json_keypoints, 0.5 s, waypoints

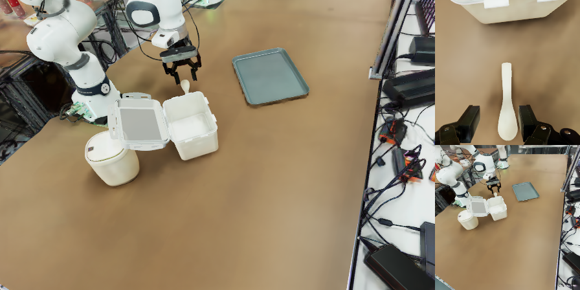R 304 182 75, 0 0 -100, -82 -58 0, 50. Camera 879 -584 743, -35 56 -75, 90 41 -12
{"arm": {"points": [304.4, 181.7, 194.5, 332.8, 202.0, 74.5, 275.9, 161.6, 74.6]}}

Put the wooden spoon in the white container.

{"arm": {"points": [295.2, 176.8, 139.5, 318.8, 193.5, 19.3, 271.0, 159.4, 19.6]}}
